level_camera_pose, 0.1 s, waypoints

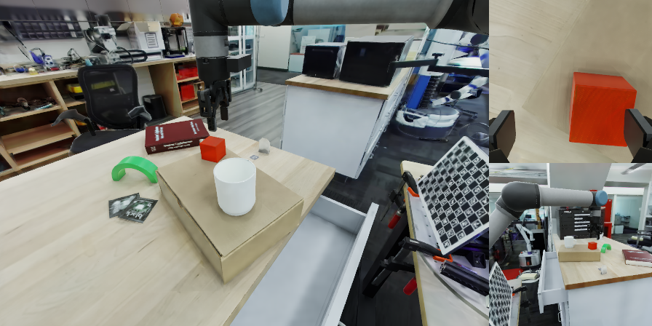R -72 205 508, 1 100 0, -32 0 -95, 70. Camera 390, -1 56 83, 100 2 0
R482551377501600500468500405070

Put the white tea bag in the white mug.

R482550377500600500469500405070
